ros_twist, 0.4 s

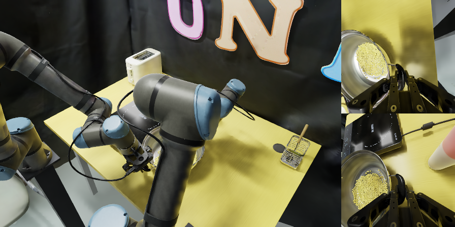R 603 -195 66, -19 38 -91, 95 -15 -26, 23. L 272 -142 70, 26 -4 -96, -95 15 -26, 23. Camera -120 -666 912, 56 52 -65, 67 -75 -2

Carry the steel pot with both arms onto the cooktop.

right_twist: {linear: {x: 0.000, y: 0.000, z: 0.052}, angular: {x: 0.00, y: 0.00, z: 0.00}}
right_gripper: {position: 0.000}
left_twist: {linear: {x: -0.001, y: 0.001, z: 0.052}, angular: {x: 0.00, y: 0.00, z: 0.00}}
left_gripper: {position: 0.000}
